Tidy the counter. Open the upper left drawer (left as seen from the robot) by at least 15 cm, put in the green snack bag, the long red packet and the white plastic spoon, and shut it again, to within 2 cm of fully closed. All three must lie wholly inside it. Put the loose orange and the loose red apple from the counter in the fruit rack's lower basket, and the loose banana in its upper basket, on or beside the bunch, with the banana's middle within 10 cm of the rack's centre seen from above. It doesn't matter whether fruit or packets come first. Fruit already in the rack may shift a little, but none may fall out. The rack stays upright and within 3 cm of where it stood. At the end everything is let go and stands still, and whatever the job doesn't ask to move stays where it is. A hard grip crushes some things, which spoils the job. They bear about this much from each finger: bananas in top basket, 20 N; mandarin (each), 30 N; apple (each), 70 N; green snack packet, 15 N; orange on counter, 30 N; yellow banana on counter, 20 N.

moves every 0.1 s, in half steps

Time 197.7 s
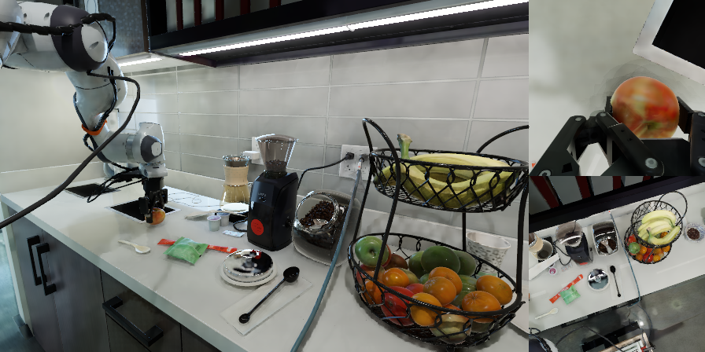C513 R400596477499600499519501598066e399467376

R503504500501500498460
R503492500501498498460
R501478498
R502442497
R502404497
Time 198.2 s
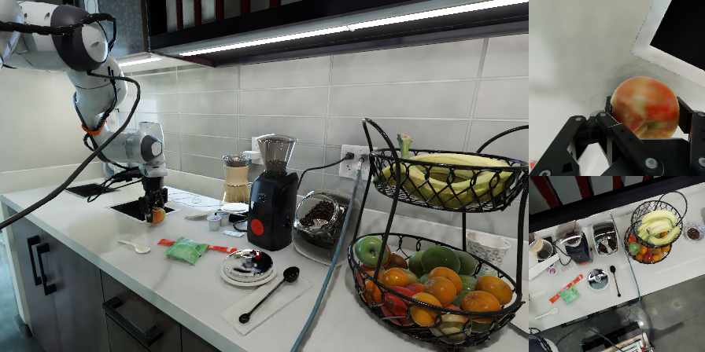C513 R400595478499600500518500598066e400466376

R502406494
R503422487
R502450481
R503472477494500498490
R501482476493500500490
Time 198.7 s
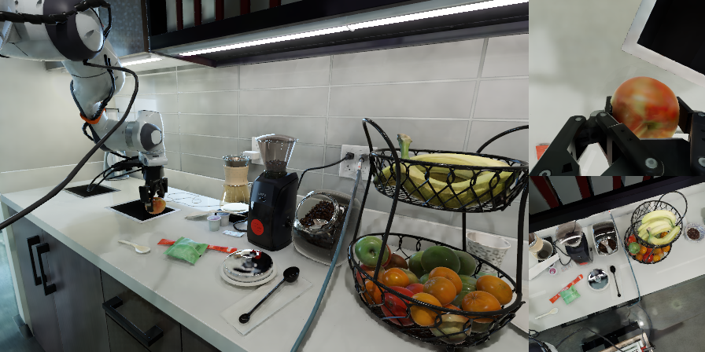C513 R401586479499600501518499598066e400463373

R500484480
R501484486
R500486490
R500492493
R499498494
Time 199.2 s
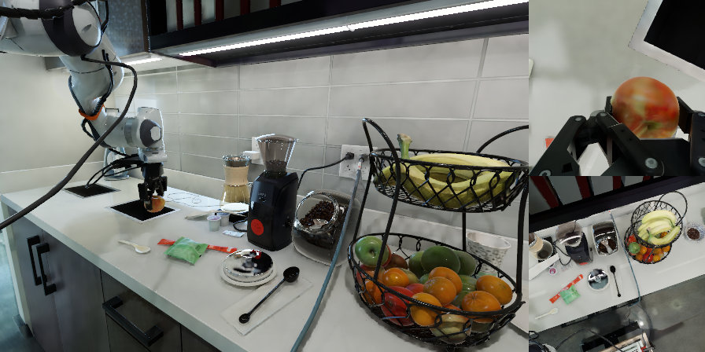C513 R401583477499600499518501598066e400461372

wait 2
R499502504
R499502504
R501502506
R501502506
R501502506
R499502504
R498502506
R520488490504504495490
R542474472506506492490
R561462456509508489490
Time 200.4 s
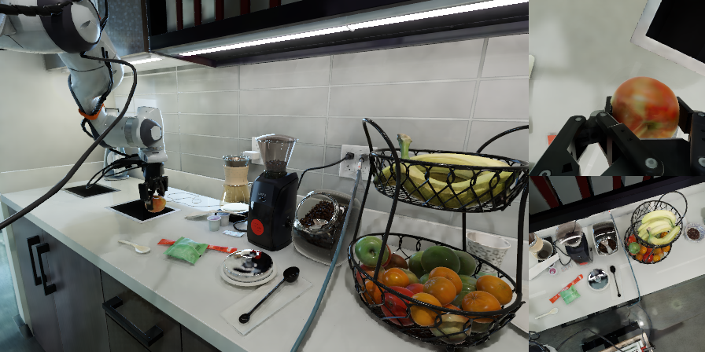C513 R403583476501600500520500598066e400459370

R574454441509510489490
R576450430510512487490
R575452426508512486490
R556462437506510489490
R553468437506510489490
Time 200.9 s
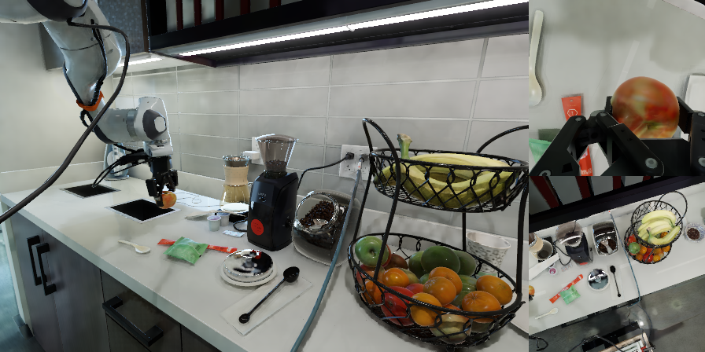C513 R417575466508600503525495597066e402450361

R559472440506512489490
R564476440507512488490
R570476435505514486490
R571476434505514486490
R574474431505516486490
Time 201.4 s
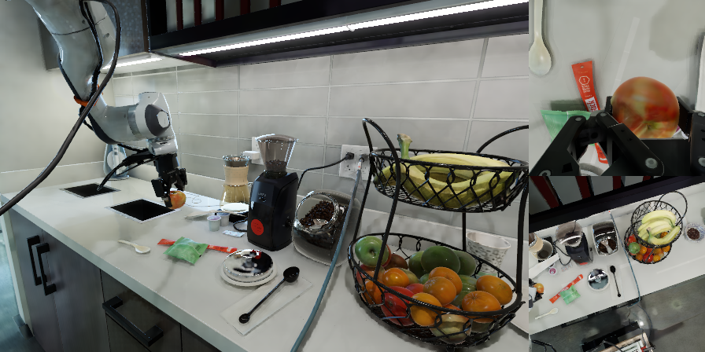C513 R429572456516599504532491594066e402445354

R553478447506512489490
R555478449506512489490
R559478447506512489490
R568478441504514488490
R554480453505510491490
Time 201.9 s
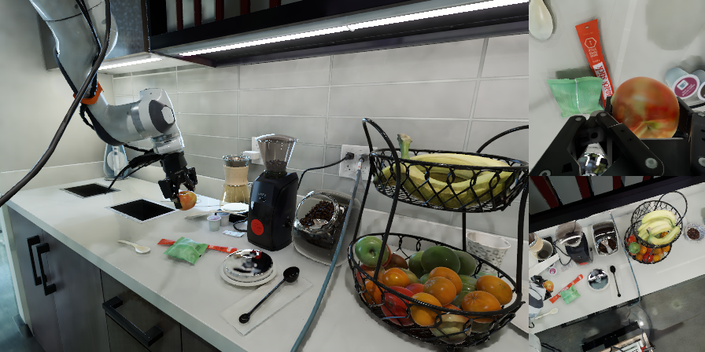C513 R441569447523597503539488591066e403441347

R555478451506510489490
R557478448506512489490
R567476443505514486490
R553480455505510491490
R554478453507510490490
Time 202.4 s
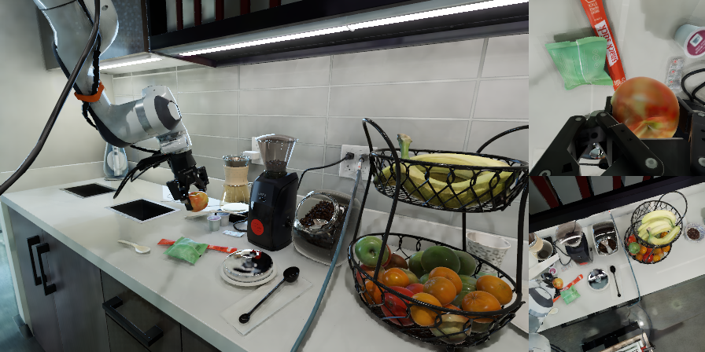C513 R452567438531595502545484588066e405439342

R558478451507512490490
R567476443507512488490
R550480455505510491490
R553478455505510491490
R555478454506510489490
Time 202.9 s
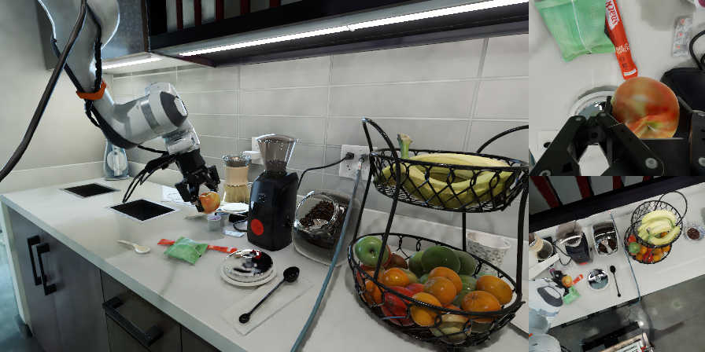C513 R464564429537593500550480584066e406437337

R567476446507512488490
R551480456506510492490
R553478455506510492490
R557478453507510490490
R566476447507512488490
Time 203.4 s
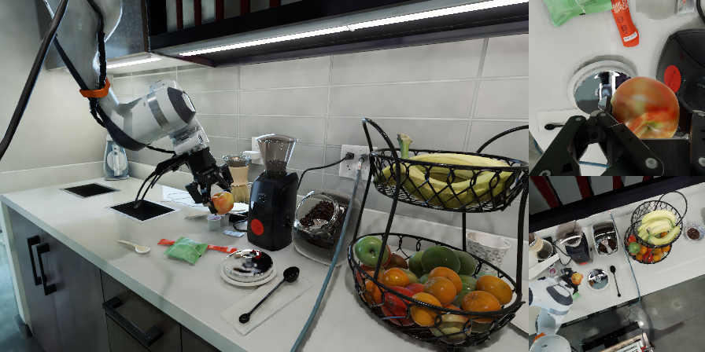C513 R476561420544590498554475580066e407436333

R550480458506510492490
R551480456506510492490
R554478456506510489490
R565476449507512488490
R550480458506508492490
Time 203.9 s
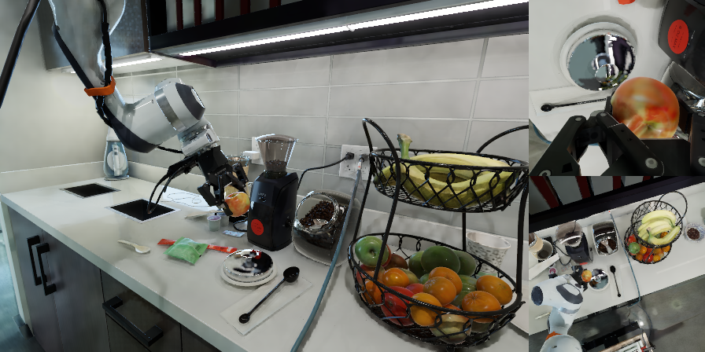C513 R487559411550586495559470575066e409435329

R551480456506508492490
R555480454506510489490
R565478449507512488490
R550482461506508492490
R552480459506508492490
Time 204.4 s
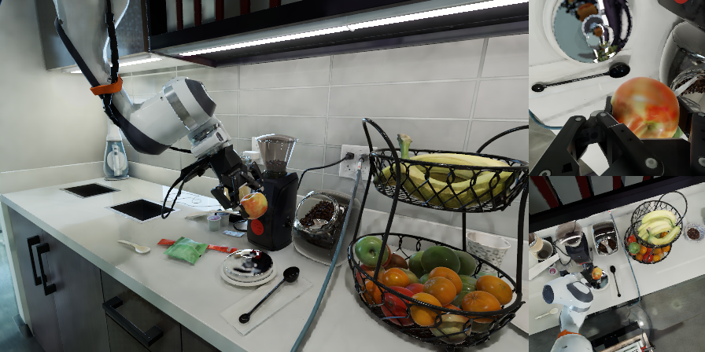C513 R498556402555583492562465570066e410434326

R556478457506510489490
R566478450507512488490
R552482462505508491490
R555482461505508491490
R562480462506508489490
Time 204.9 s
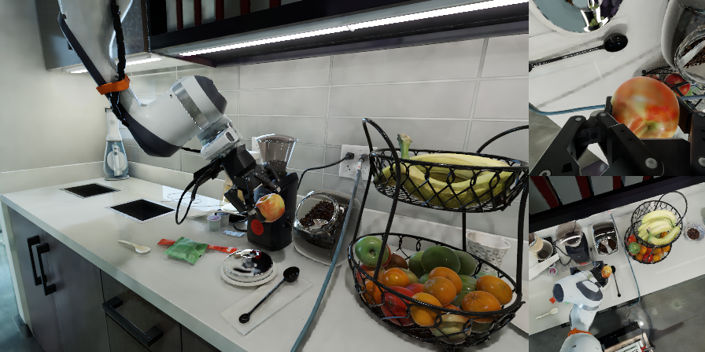C513 R509554392560579489565460565066e411434324

R573478458505510486490
R560480471505508491490
R566484473503508490490
R575486475501508488490
R589490470501508486490
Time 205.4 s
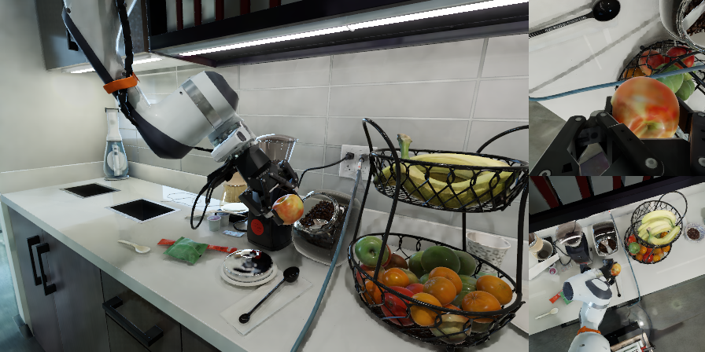C513 R519551384564576485566456560066e413434323

R576494480501506488490
R571500486500504490490
R566502493499504492490
R572502492497504490490
R579504490499504489490
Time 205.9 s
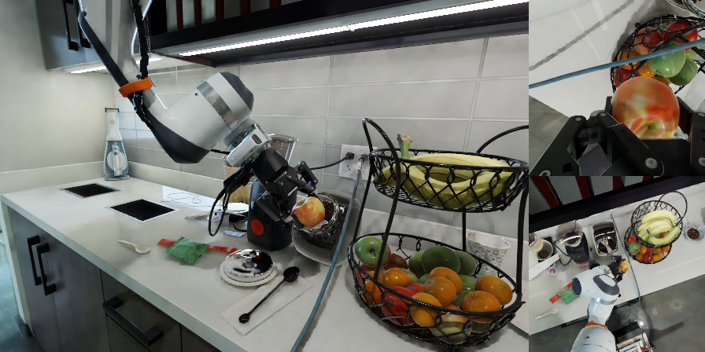C513 R529551378567572481567453557066e416436327

R591508487497504488490
R602514482497504488490
R606516483496504489490
R606524491497504490490
R605530498499502492490
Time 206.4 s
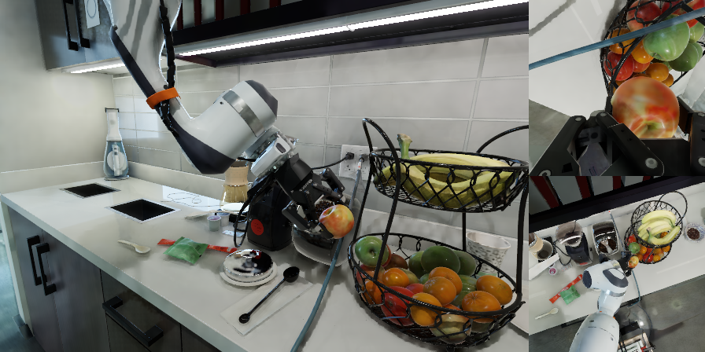C513 R543553372569568477568451555066e422440334

R606540503498498493490
R609546506
R594540509
R597542509e553568576
R598544510e554574574
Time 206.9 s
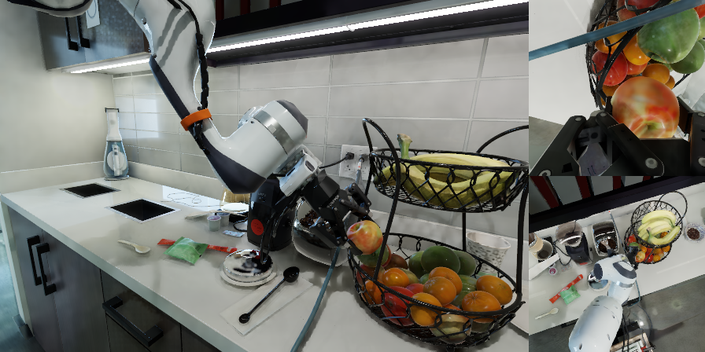C513 R555560370570567476567450555066e430447343

R589536513
R594538512
R599540513
R590534511
R587534511e548572542
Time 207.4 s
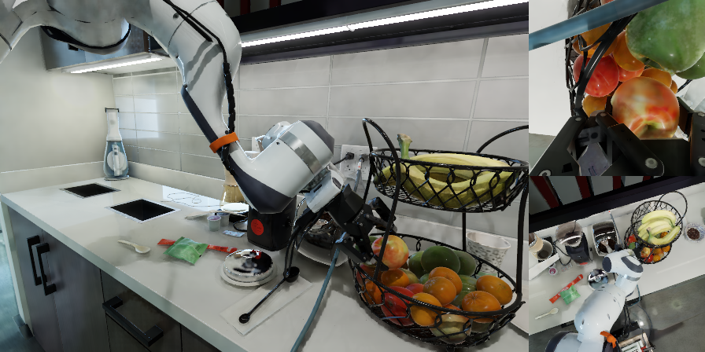C513 R569567368570567475568449554066e439457350

R580534514e546570538
R562524518498494499490
R547512518497494498490
R536502515497494498490
R529496512498494499490
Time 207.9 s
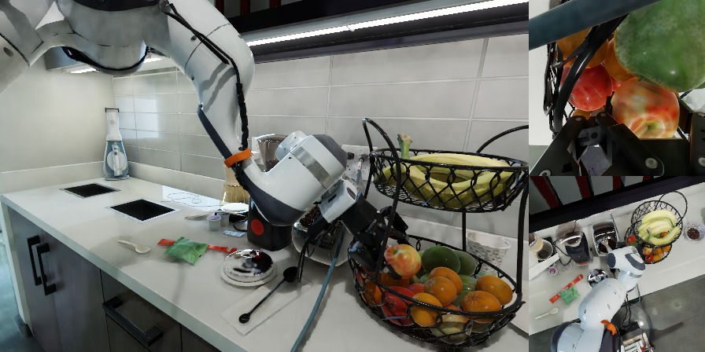C513 R576571368570567475568450554066e443463354

R524494511498494499514
R521496511498494499509
R517500511500494497509
R511502509
R505506504
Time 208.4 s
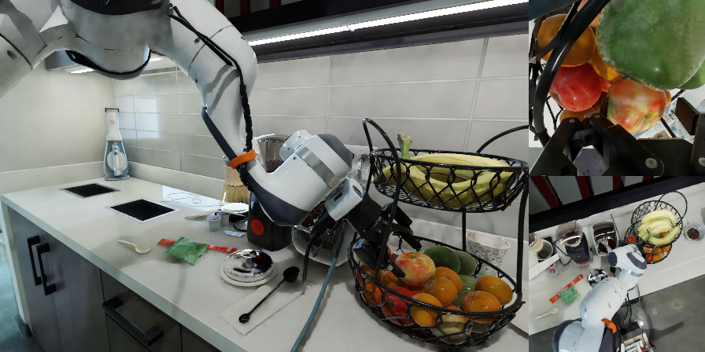C513 R579570369571567477566449555074e444465354

R500506503
R479492504
R461480505
R435466506
R410458502e424440504
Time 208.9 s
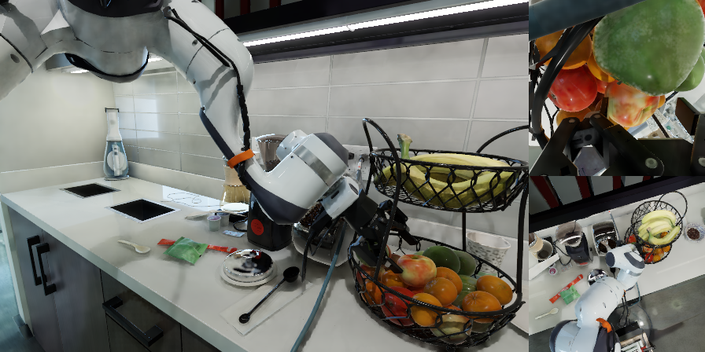C513 R577569372573565477564449558074e441464356

R411460497502504504500e427440499
R399456493504506505500
R390458491505506506500
R403468486505506506500
R395464482505506506500
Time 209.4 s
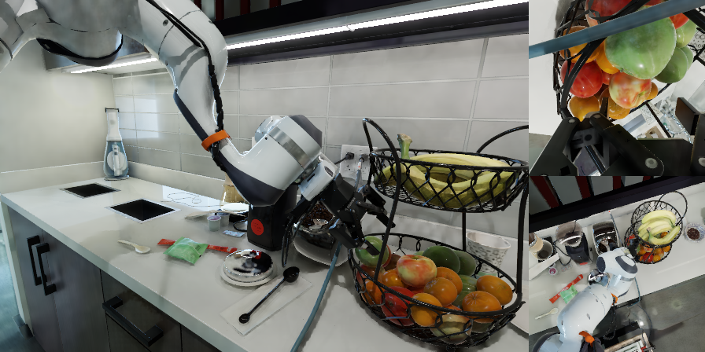C513 R566561375573565478563448558074e430457358

R391460481502506507500e423426456
R402466480501506506500e429436461
R381452481501506506500
R361440481502506507500
R360432475504506508500
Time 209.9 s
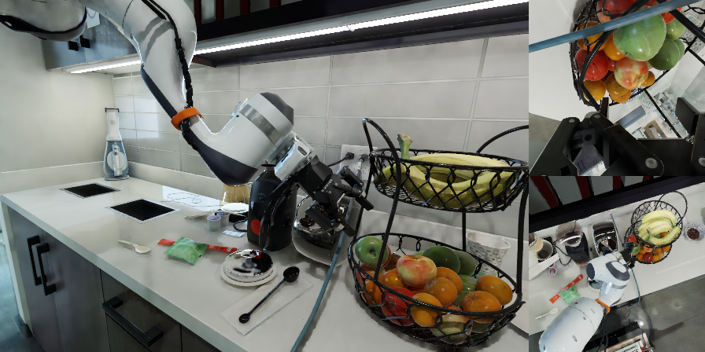C513 R553550376574563476562448558074e418448353

R365434472505504509500
R380444466506504512477e478408296
R391454464507502513477e512426265
R399460468507500513480
R404462474510498513489
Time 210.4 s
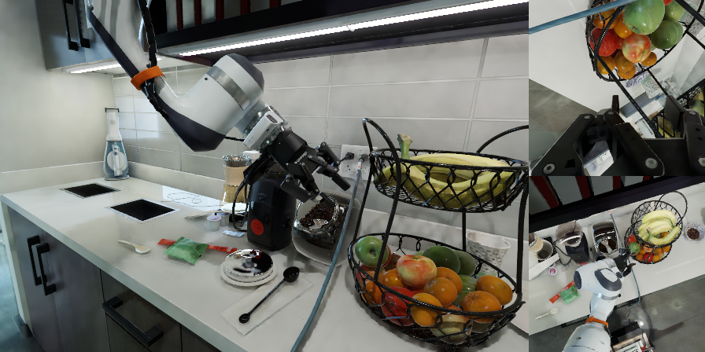C513 R539536372573562473564449557053e412436329

R422472483511498511500e547486289
R440484492511496509500e538498340
R455498496510496507500
R465510496506496505500
R471512495
